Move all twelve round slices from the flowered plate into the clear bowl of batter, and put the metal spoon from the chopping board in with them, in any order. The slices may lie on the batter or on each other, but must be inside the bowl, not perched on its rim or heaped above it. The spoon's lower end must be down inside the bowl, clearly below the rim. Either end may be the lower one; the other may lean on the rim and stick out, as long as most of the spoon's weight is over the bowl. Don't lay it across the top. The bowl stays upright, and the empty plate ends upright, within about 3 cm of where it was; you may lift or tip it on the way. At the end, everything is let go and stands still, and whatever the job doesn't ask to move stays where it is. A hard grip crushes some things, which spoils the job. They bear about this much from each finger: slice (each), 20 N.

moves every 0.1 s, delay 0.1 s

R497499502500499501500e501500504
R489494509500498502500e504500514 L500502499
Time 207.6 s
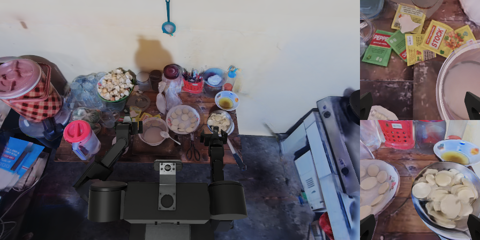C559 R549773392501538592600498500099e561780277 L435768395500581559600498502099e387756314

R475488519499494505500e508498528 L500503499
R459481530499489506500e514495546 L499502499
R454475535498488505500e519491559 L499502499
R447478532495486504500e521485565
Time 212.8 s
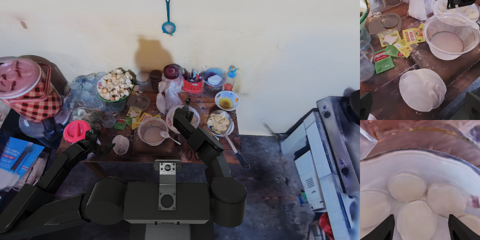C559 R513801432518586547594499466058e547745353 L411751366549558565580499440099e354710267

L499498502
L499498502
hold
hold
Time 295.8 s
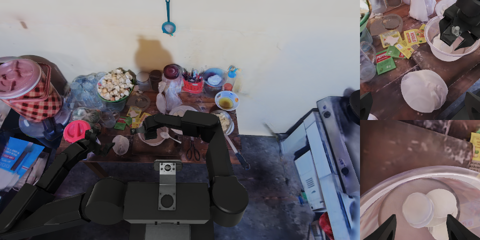C559 R458780391481597515475480595054e540706369 L411750367549557566580500440099e354710267

R531449528509499500500
R535463528507499500500
R544482532507499499500
R550489538509499499500
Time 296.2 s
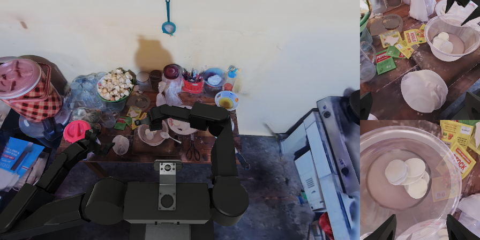C559 R470769402480595524473471592054e550699370 L411750367549557566580500440099e354710267

R556499543510501499500
R557505545510501498500
R556517541508501497500
R557522543508502497500
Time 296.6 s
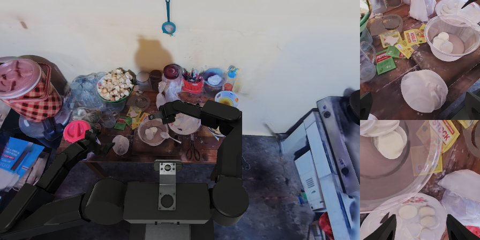C559 R484772415478591534471461587054e558698369 L411750367549557566580500440099e354710267

R556529542508503496500
R555536540507503496500
R545545533505502497500
R539548531504503496500
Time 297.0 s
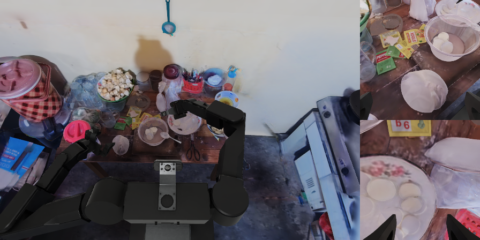C559 R501785431479587545469451582054e559702369 L411750367549557566580500440099e354710267

R525541524502503496500
R508532516501502497500
R498520510
R501515508
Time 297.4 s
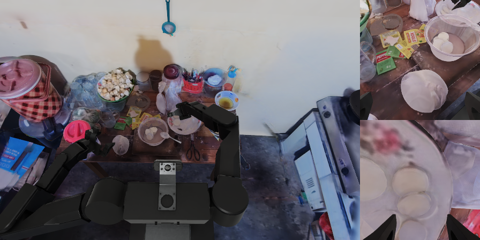C559 R503796436481587546470451582054e555707369 L411750367549557566580500440099e354710267

R507510506
R507507504
R504504502
R503503501
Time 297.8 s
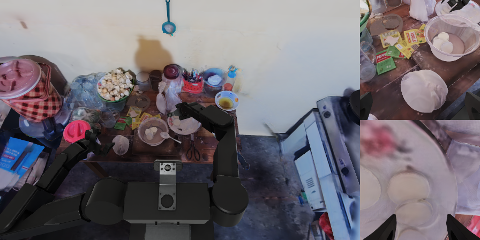C559 R504798438482587546471450582054e551709369 L411750367549557566580500440099e354710267

R502502500
R503502499
R503502500
R503502499
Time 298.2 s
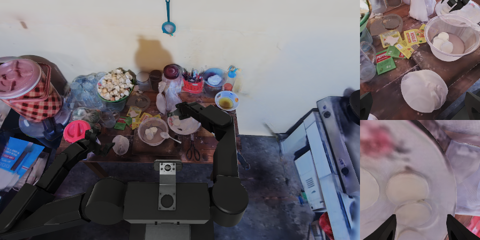C559 R504798438482587546470450582054e551709369 L411750367549557566580500440099e354710267

R502501500
hold
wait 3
R501500498497507502500
R502499496494513504500
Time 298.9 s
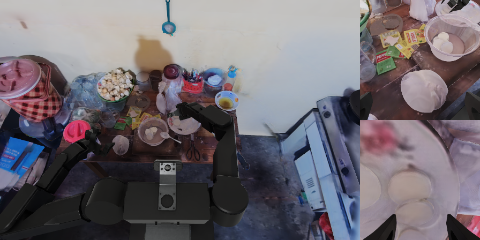C559 R506799438485587547472451583054e551710369 L411750367549557566580500440099e354710267

R499498494492516506500
R500496496493517506500
R500497501496510505500
R499501502499503503500
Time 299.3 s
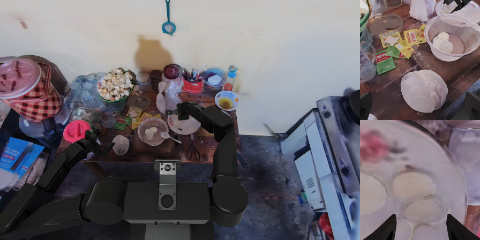C559 R505799436488590541490458590054e552711368 L411750367549557566580500440099e354710267

R502501503
R497501501
R496500501
R497500501
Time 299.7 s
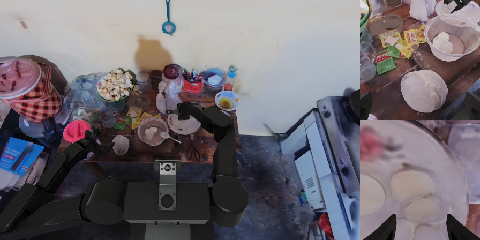C559 R505799436489591541491458590054e551712368 L411750367549557566580500440099e354710267

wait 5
R498499500
R498499500
hold
hold
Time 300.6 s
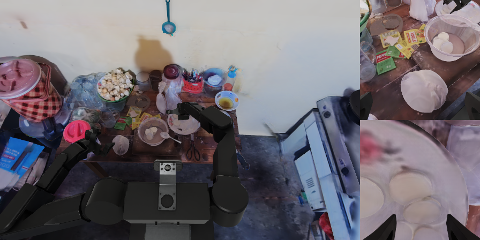C559 R505799436488590541492458590054e551712368 L411750367549557566580500440099e354710267

hold
R498501501500499502500
R497503502499499504500
R499504503499499503500
R502504503500500502500
R503503502
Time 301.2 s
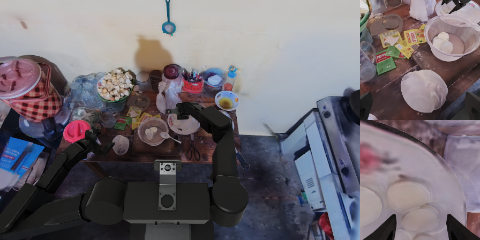C559 R503800437482590540492458590054e550712368 L411750367549557566580500440099e354710267

R503502500
R503501500
R502501500
R503500500
R502500500
R502500500
R502500500
hold
R501500500500500500495
R500500500500500500495
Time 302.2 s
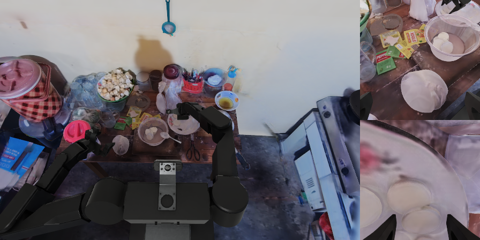C559 R503801437482590540492458591052e550713368 L411750367549557566580500440099e354710267

R501500500500500500495
R500500500500500500495
R501500501500500500495
R501500501500500500495
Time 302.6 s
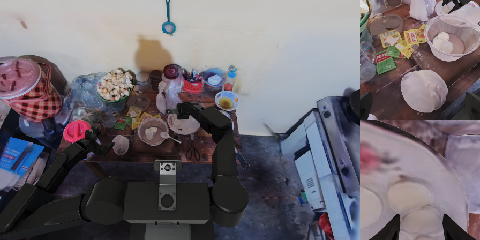C559 R503801437482590540492458591044e550713368 L411750367549557566580500440099e354710267

hold
hold
hold
R501500501500500500495
R501500501500500500495
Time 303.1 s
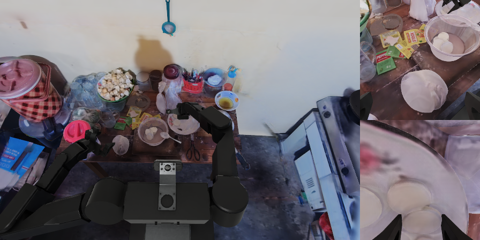C559 R503801437482590540492458591041e550713368 L411750367549557566580500440099e354710267

R502500501500500500495
R502500501500500499508
hold
hold
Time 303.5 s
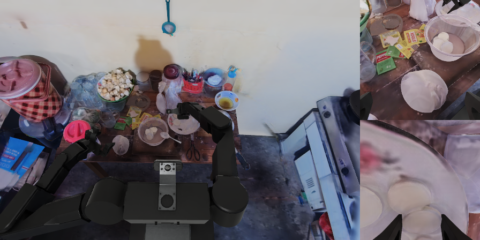C559 R504801437482590540493458590041e550713368 L411750367549557566580500440099e354710267

hold
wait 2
R499495499
R498490497
R496484493
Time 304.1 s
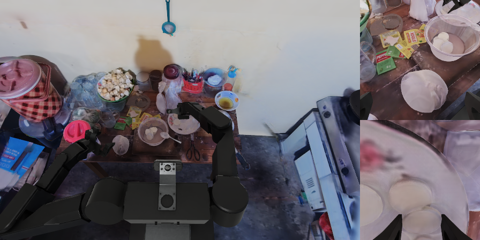C559 R505801436485590540492459591041e552712368 L411750367549557566580500440099e354710267

R493475492
R485457484497500503500
R473442475493501504500
R457438467493499506500
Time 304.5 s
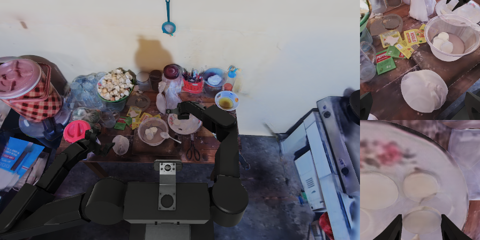C559 R503791430488593534495465594041e556708368 L411750367549557566580500440099e354710267

R452442463493498506500
R452453456491498505500
R453457456492499504500
R448461455493498504500
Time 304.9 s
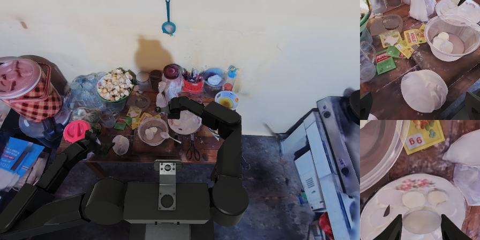C559 R489775416488597522499478598041e557703369 L411750367549557566580500440099e354710267

R440465449492496504500
R439480447492496504500
R443493450493497504500
R457512458492498504500
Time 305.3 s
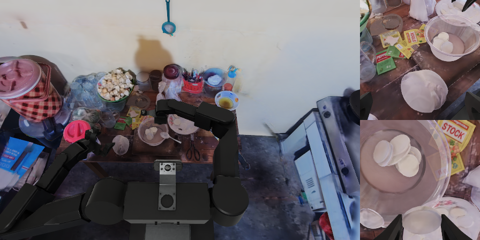C559 R468768399486598513500487599041e548705369 L411750367549557566580500440099e354710267

R465529462491498504500
R478541472490499502500e479521497
R486544482491500501500e480519496
R496535494495502499500
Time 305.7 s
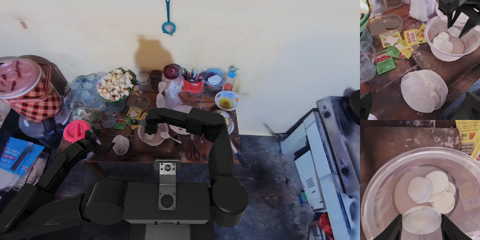C559 R459781390483598502499498600041e541711369 L411750367549557566580500440099e354710267

R499526496497502500500
R498514496
R496506496
R496503495499499500515
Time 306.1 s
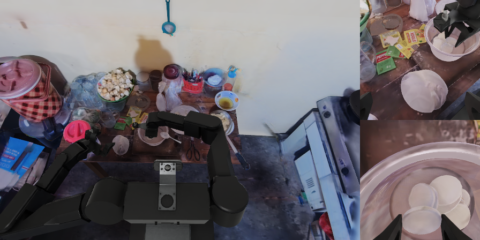C559 R460786390483599501501499600041e539714368 L411750367549557566580500440099e354710267

R496503495498499500515
R496502495498499501510
R496502495
R497502495
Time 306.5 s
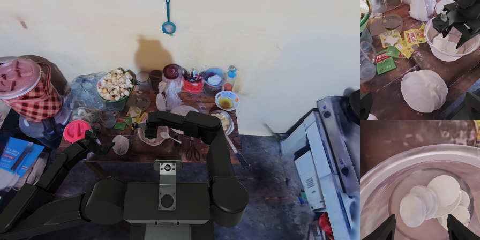C559 R460786390483599501500499600056e539714368 L411750367549557566580500440099e354710267

R497502494
R497501495
R497500496
R498499498
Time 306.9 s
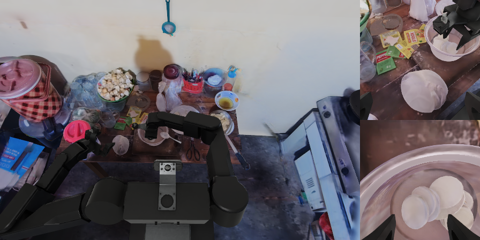C559 R460787389483599500500500600056e539714368 L411750367549557566580500440099e354710267

R498499498
R498499498
R499499499
hold
R501486501501504503500
R502473503502508505500
R511460509503509508500
R523457520504511509500
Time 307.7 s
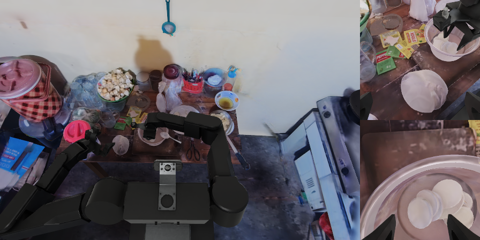C559 R458781388477597502508500600056e544714368 L411750367549557566580500440099e354710267

R537460535505513510500
R543465543506514511500
R550479548505517511500
R554489550505518512500
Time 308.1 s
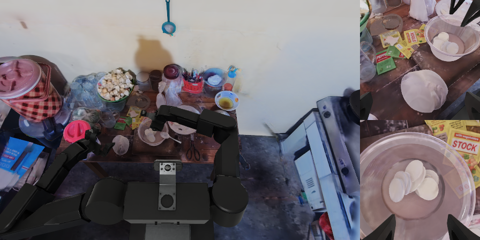C559 R471771401464593512527498596056e559712366 L411750367549557566580500440099e354710267

R555501551505518511500
R556513550504519511500
R555529549503520510500
R555537548503520509500
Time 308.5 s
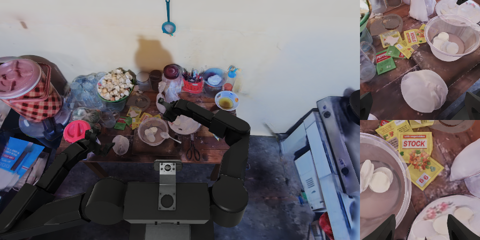C559 R486773418451583527547499588056e571716362 L411750367549557566580500440099e354710267

R543545541502519507500
R533551535502517506500
R521547523501510503500
R508540514499505500500
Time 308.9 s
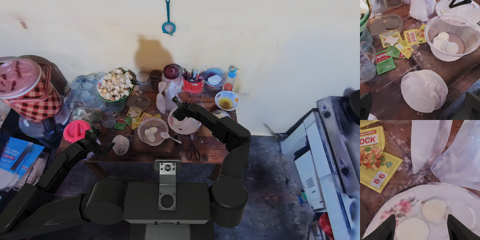C559 R497791430448576539563503577056e572724360 L411750367549557566580500440099e354710267

R502524511
R504516509
R508512506500501497500
R509511503500501497500
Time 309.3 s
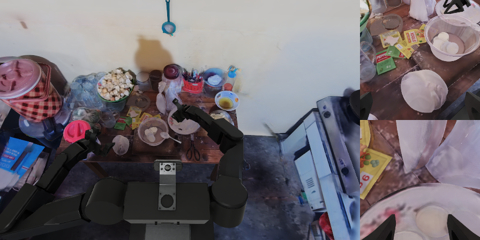C559 R496796433448576540564504576056e566727360 L411750367549557566580500440099e354710267

R506508502
R505506501
R505505501
R505504501
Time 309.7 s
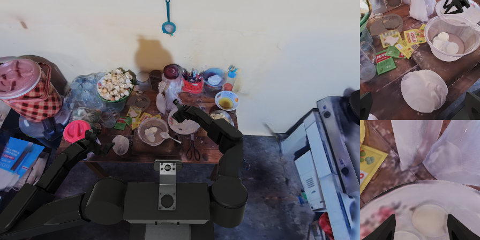C559 R496797433448576540565504576056e566727360 L411750367549557566580500440099e354710267

R505504501
R505504501
R504503501
R503501501
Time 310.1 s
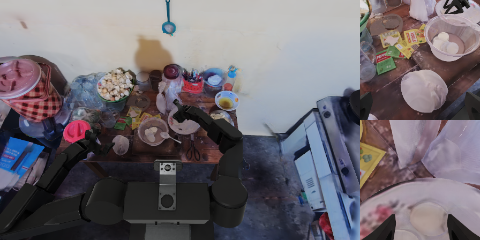C559 R497798433450576540565503576056e566727360 L411750367549557566580500440099e354710267

hold
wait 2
R502499501497505501508
R503498502494509502508
R499496501492511504505
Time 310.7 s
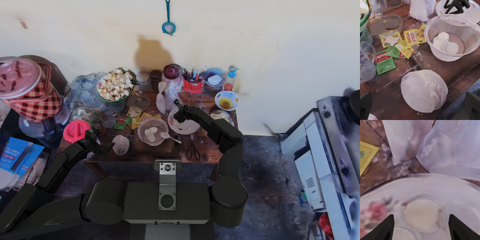C559 R500800434454580540571506570063e566728360 L411750367549557566580500440099e354710267

R498493502493512504500
R494490502493511505500
R490489500493510506500
R488492500497505505495
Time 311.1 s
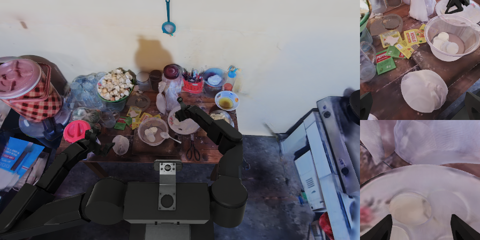C559 R503800435460583540581512557063e566729359 L411750367549557566580500440099e354710267

R487496498500500505495
R490498497500499503500
R493499498
R493496500
